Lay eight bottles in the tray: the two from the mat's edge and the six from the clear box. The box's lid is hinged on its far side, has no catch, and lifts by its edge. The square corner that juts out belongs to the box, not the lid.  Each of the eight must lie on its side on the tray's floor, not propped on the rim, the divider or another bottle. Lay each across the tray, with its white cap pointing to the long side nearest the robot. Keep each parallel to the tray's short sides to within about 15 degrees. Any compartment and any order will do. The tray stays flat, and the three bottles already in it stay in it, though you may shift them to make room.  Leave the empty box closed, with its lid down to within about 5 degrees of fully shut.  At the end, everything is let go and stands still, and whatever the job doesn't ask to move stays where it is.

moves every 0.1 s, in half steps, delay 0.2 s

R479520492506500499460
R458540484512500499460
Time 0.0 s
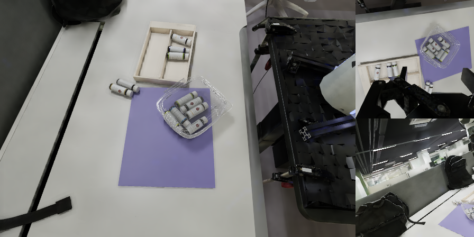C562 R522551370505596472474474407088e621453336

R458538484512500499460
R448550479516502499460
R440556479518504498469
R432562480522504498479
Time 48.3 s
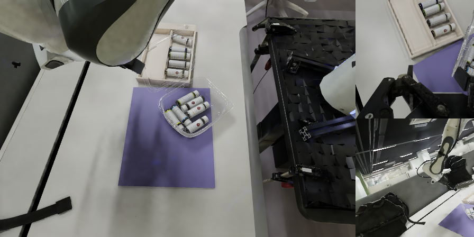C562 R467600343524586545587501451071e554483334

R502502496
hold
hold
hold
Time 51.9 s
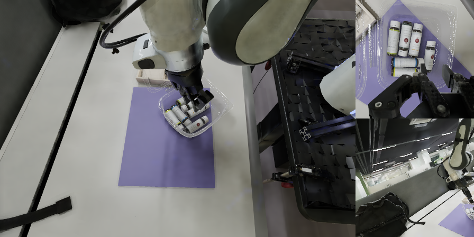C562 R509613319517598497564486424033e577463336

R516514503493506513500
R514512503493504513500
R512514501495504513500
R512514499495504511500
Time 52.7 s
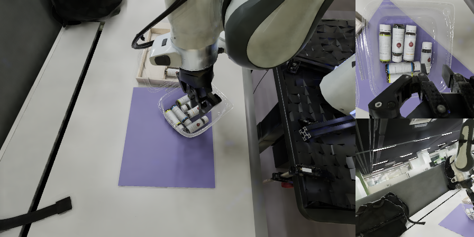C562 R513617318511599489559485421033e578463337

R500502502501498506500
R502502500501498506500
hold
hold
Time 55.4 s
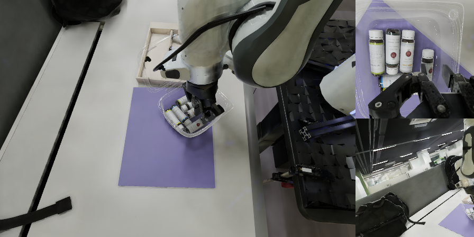C562 R516629317509599488558485420033e569468339

R486536497
R488536497
R488538497
R488538497
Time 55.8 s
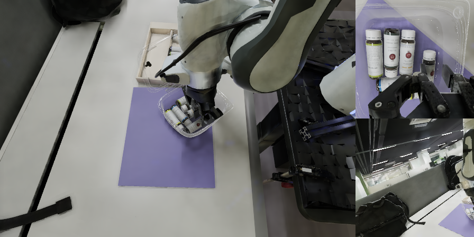C562 R515632317509599488558485420033e567470339

R488534497
R488528499
R488524499
R488522501
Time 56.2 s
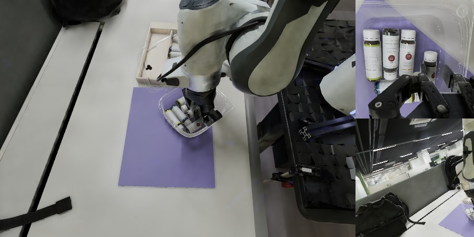C562 R516634317509599488558485420033e566471339

R488520499
R490520499
R492518499
R494514499
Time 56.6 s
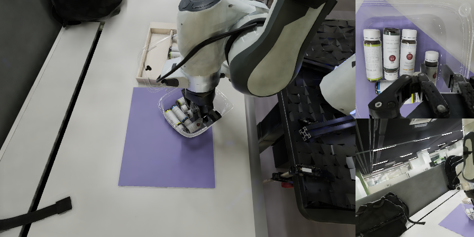C562 R515635317508599488558486420033e565472339

R496508500
hold
hold
hold
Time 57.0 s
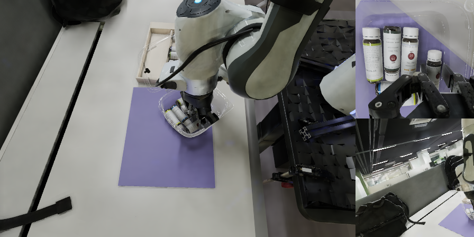C562 R514636317508599489557486419033e563473339

R500502500500500500468
R500502500500500500468
R500502500500500500472
R500500500500500500478
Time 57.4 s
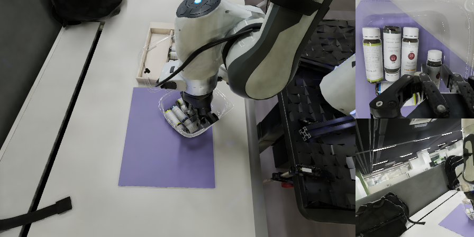C562 R514636317508599489557486419023e563474339

R500500500500500500478
R500500500500500500478
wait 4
R510476497
R518452494
R518408496498504500490
R520366502494510501490
R536350545490518501490
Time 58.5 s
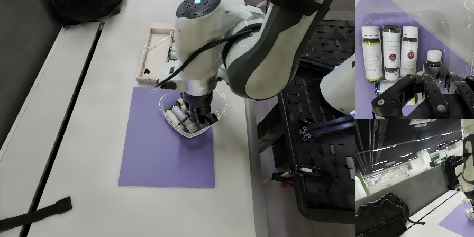C562 R513635315507599488557486419023e566471340

R554352587490520501490
R560394587494512501490
R567434592496508498490
R568464582496506498490
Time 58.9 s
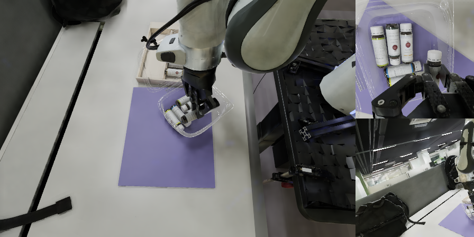C562 R514616324504598481547481414023e580462340

R566478582494506499490
R554482565494504499490
R553482569492506501490
R551482572492506501490
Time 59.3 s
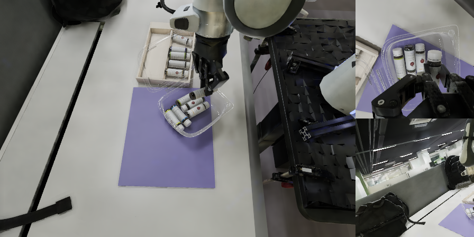C562 R520615335502598478542479412023e587459341

R554480581490508501490
R546480566492504501490
R546480568492506503490
R546480568490506503490
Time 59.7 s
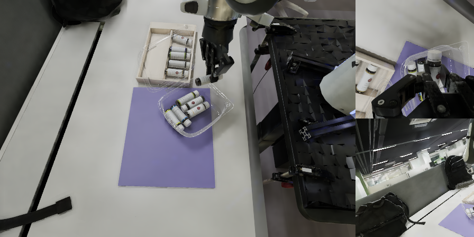C562 R524615346501597476538477410023e589458343

R549480576490506503490
R544478560490504503490
R538478561490506505490
R532476563488506505490
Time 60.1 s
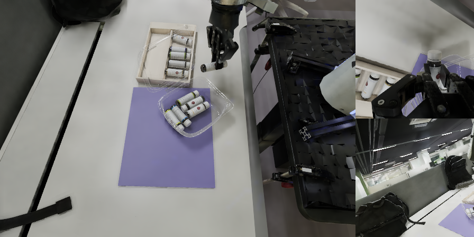C562 R529615358499596474533475409023e591458346

R529476574487508507490
R521476558489506507490
R506478562487508507490
R490482561487508507490
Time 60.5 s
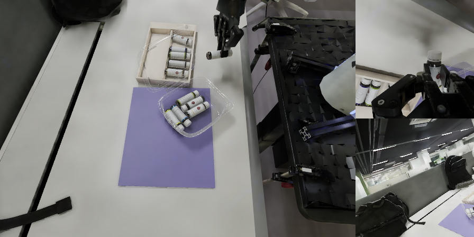C562 R534615370497596472529474408023e592458349

R478484570485508509490
R479490556487506507490
R467492553485506507490
R452494551485506507490
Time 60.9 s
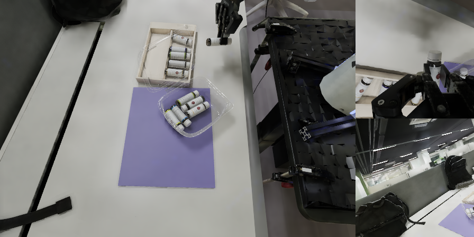C562 R532613381492595469523472407023e593460354

R437492556485506509490
R446492543487504507490
R434492530487506507490
R423494517485508507490
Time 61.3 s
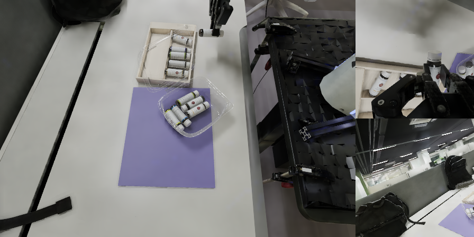C562 R525614390488594467519469407023e590463360

R409492510485510507490
R422490501485508507490
R414490484485510507490
R407490466485510509490
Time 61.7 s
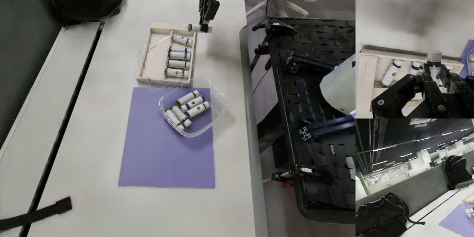C562 R516615395485592465516467407023e586467366

R395488455485512509490
R412486458487510509490
R410488458487510509490
R408488460489512509490
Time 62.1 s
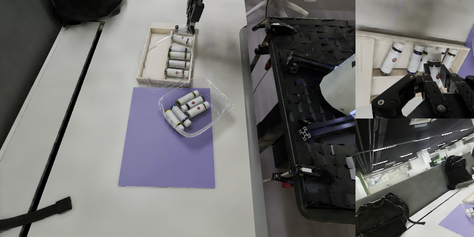C562 R505616392482591462513464408023e582471369

R398490459489514511490
R412488466491512511490
R412494462491512511490
R416496464491512511490
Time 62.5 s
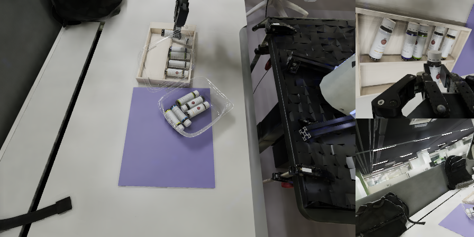C562 R492617387477589460509461409023e577475370

R418496465491512511490
R425496467491512511490
R443490475493510509490
R458494476493508509490
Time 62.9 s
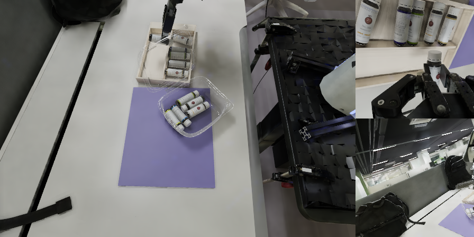C562 R483620383474587459506459409023e573478371

R468496477493508509490
R472498477495508509490
R474498478495506509490
R474496478495504509490
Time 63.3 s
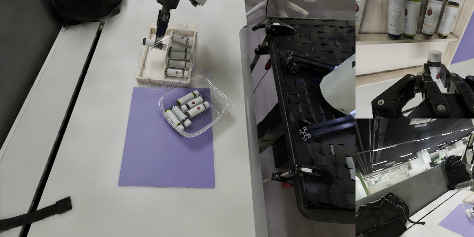C562 R481622381472586458504458409023e571481372

R474494478495504509490
R474494478495504509490
R474492480495504509490
R478488482497502508490
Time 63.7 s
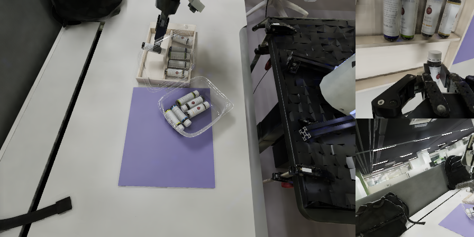C562 R479624380471586458502457410023e570483373

R479484486497502508490
R481480488497500508490
R483478490497500508490
R483476490497500508490
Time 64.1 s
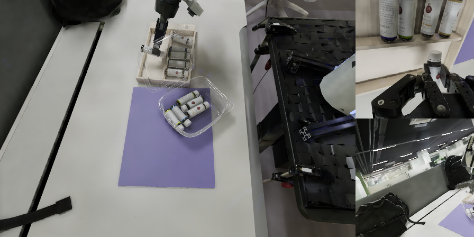C562 R479626379470586458501456410023e569484374

R485476489497500508490
R487478491499498508490
R493482495499498506490
R502486498
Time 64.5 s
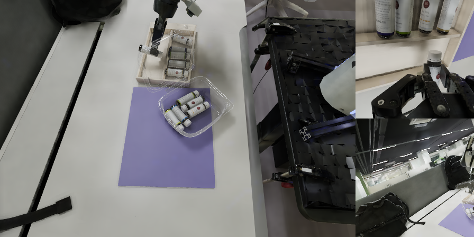C562 R477625378468585457502455411023e569484374

R506490501
R508492501
R508496499
R510498495
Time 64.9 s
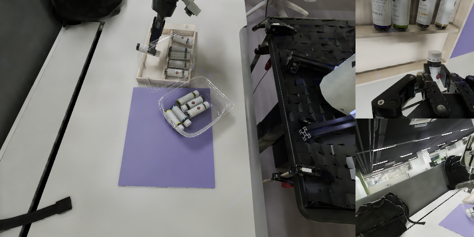C562 R476623378466584457503455411023e570483374

R507498493
R505500493
R504498496
hold
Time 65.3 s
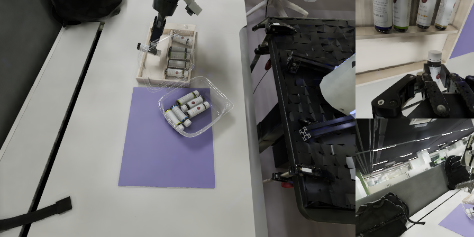C562 R476623378467584457503455411023e570483374

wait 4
R496520496496498500490
R493538493492494501490
R493552493492494501490
R492564499494496501490
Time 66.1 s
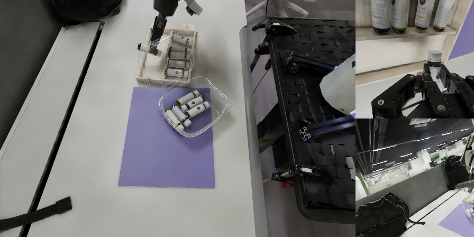C562 R477623377467584456503455411023e570483374

R490560505
R489550509
R495536511
R499526512
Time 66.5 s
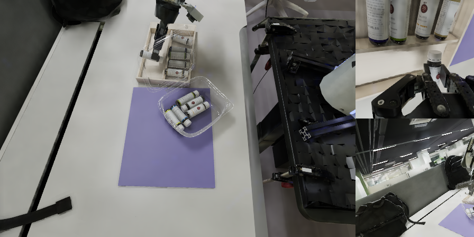C562 R478629375469583453505452412023e569486376

R505520512502500498490
R507516509501500494490
R507518507501500484490
R506520503498498474490
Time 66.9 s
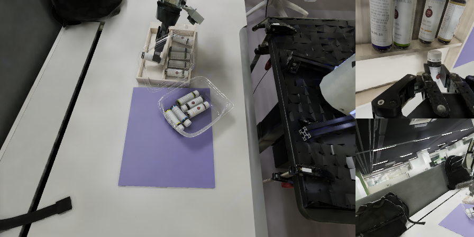C562 R479630375469582453505452413023e568488376

R500522504499498464490
R496524504498498458490
R495530507500500462490
R491538509501500466490
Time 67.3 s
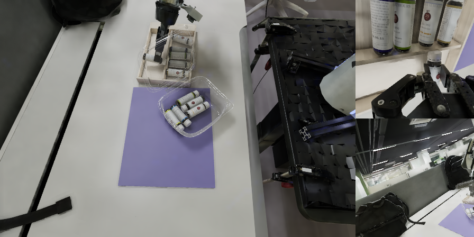C562 R480631375479584450500449414023e565488374

R491544513501500472490
R491546515502500476490
R494542517502500482490
R495536514503500486490
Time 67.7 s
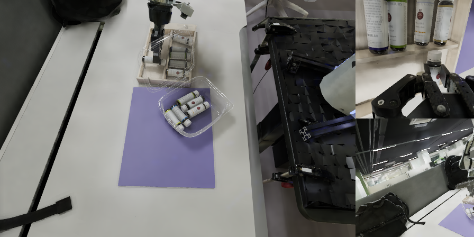C562 R480632374489585449494448415023e561490371

R497530514503500488490
R497528512505500489490
R499526512505500491490
R499526510505500491490
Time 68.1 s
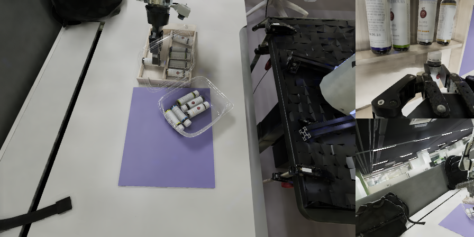C562 R479634375491585449492448415023e559493371

R499522508503500494490
R497516506
R498508504
hold
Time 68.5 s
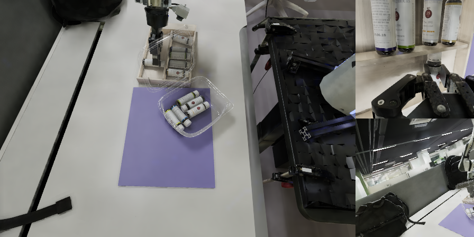C562 R479637376494587450490450414023e558494371

hold
hold
hold
R498502502500500500514
R498502502500500500507
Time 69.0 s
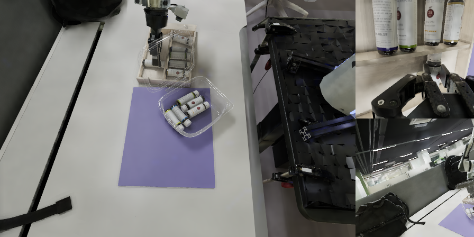C562 R479637376495586450490450414023e558495371

R498502502500500500507
R500504502
R504504500
R504502498
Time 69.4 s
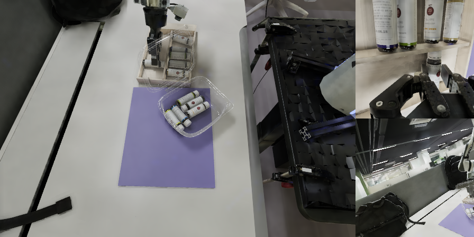C562 R478636376494586450490450414029e558495371

R504502498
R504504498
R504502498
R504502498
R504502498
R505478512
R506454526
R510416547506494499500
R514380565512490499500
R538354567518486498500
R561344557522484498500
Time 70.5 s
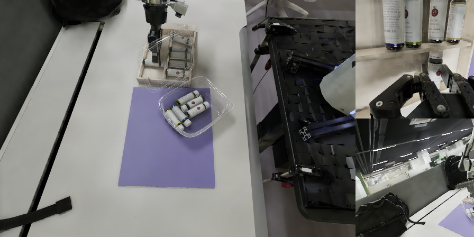C562 R479632382496588453492453412029e560492370

R587368528520484498500
R607396504518486498500
R617420487516486499500
R593444483512488501500
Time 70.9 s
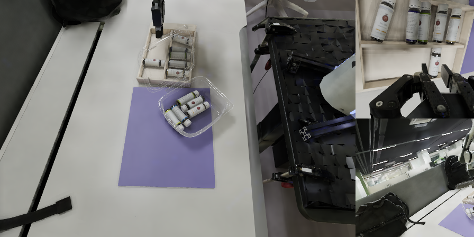C562 R486616391500593462498462407029e566481366

R589452486514488503500
R589452488514488505500
R600450491517486506500
R579454491515488507500
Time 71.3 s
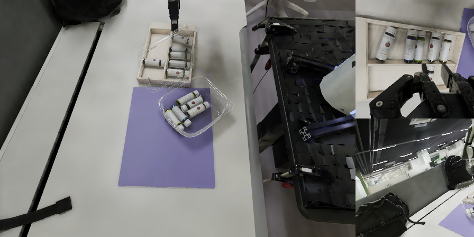C562 R499611390503595468502467405029e574472361

R583450490515488507500
R587448490515486507500
R595448489517486506500
R577454491515488507500
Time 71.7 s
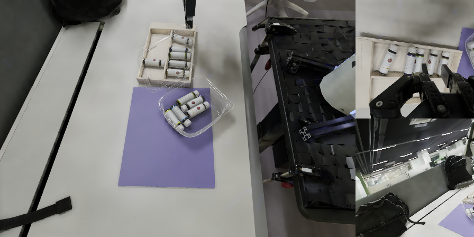C562 R511606390505597474508474404029e582465355

R579454481517486508500
R582454472519484508500
R593454465521482510500
R574458471517486508500
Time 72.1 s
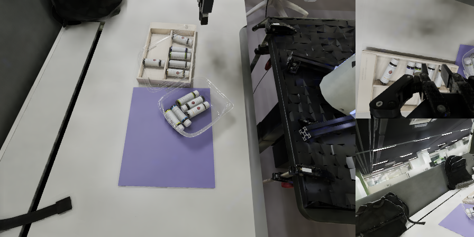C562 R521603389505598480512480403029e589460350

R562464452519484510500
R550470433523480512500
R545476418527478512500
R527486403525480512500
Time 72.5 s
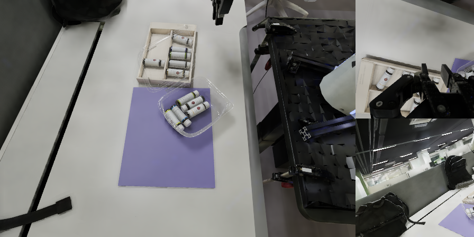C562 R530601382504599491522490403029e599455341

R511490399523484512500
R497496400523488512500
R496494430517492510500
R488498435515494509500
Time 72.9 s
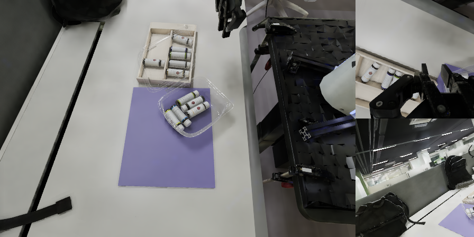C562 R531601369502600500531500405029e604454334

R482500435515494509500
R473506426517494510500
R480504440513496509500
R478508434511494509500
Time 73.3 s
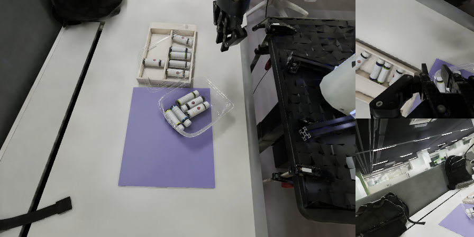C562 R528603359499600508536508407029e605453331

R476512432511494509500
R469516423513492509500
R476514438509496507500
R472516438509496507500
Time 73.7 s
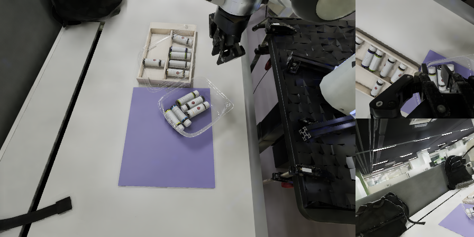C562 R525604348495599514541515410029e603454329

R466514439509496509500
R457516430511494509500
R465514443507498507500
R462516441507498507500
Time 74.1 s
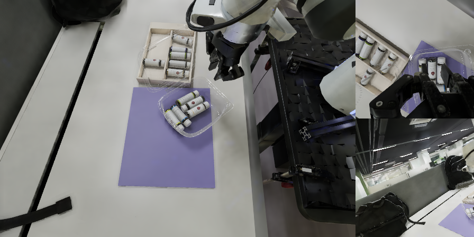C562 R522607338491598520545522413029e599455330

R463516445509498507500
R465516445511496505500
R467514449510498503500
R473508464508500503500
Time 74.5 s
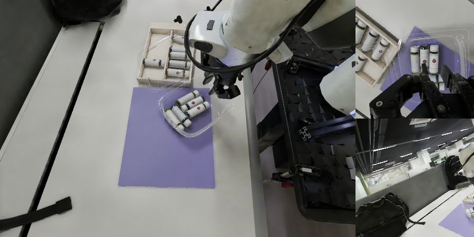C562 R519610328487597522548526416029e593456331

R476512480508500503500
R479516494508500503500
R482520502508500503500
R482520504508500503500
